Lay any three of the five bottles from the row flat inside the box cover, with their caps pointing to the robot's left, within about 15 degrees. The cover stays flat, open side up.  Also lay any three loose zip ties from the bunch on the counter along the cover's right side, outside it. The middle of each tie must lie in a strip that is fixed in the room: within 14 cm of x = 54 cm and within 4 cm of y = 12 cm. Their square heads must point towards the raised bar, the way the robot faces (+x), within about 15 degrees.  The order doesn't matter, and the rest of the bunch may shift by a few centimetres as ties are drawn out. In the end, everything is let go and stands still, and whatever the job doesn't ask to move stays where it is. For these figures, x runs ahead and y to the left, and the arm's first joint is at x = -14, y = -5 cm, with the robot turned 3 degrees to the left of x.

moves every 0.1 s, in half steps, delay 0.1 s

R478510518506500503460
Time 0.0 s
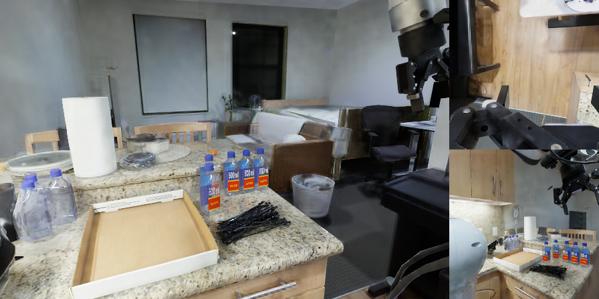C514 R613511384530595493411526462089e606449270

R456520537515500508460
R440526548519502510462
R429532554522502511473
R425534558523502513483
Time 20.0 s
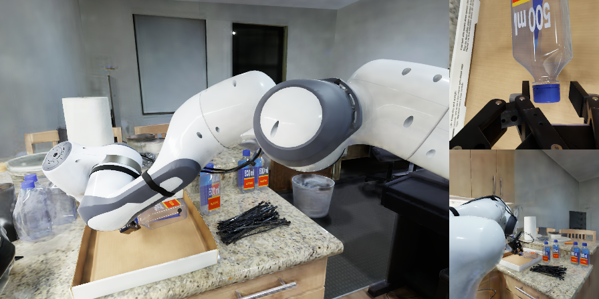C514 R431597421516577561543551425048e530514338

R508360464501506511500
R533372469501516522500
R560398477499522532500
R582438488498526539509
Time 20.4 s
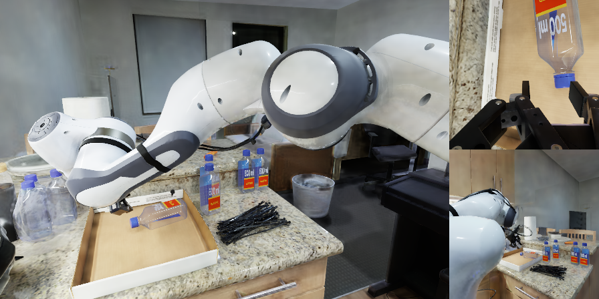C514 R429580419513576564535557425048e532504337

R593468496498526544509
R597484496498528547507
R598488493500528547500
R596484492502528546500
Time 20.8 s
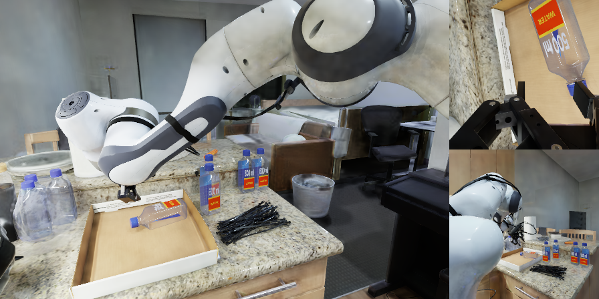C514 R437573422505577563510563423057e541488340

R596480492504526546500
R594478493504526546500
R595476495505526547500
R595476495503528548500
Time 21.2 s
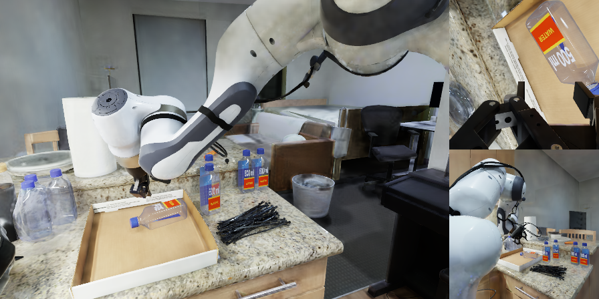C514 R446570425496575566483564425057e550477340

R596478494503528548500
R596478492503528548500
R595478490502528546500
R593480491500526547500
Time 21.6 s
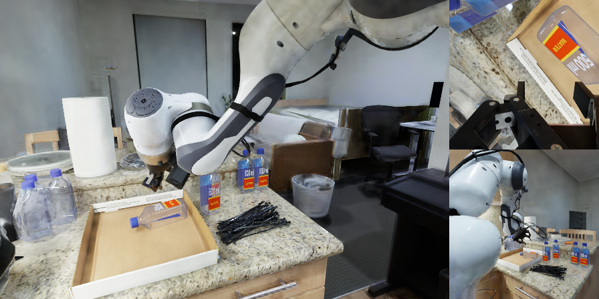C514 R455566428489570570457560433057e557470337

R592480490500526547500
R593480491500526547500
R592482490500528547500
R592482490499528548500
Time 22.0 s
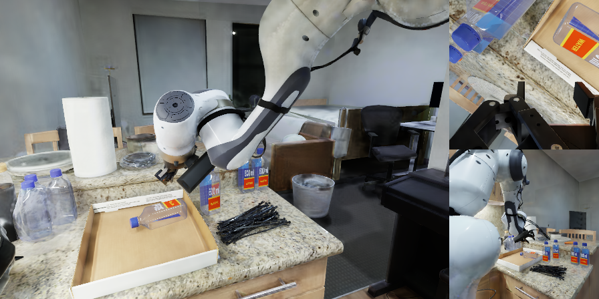C514 R465563431483564575434550443057e562464334

R589484489499528548500
R589484489499526548500
R591486488499526548500
R587488485498524547500
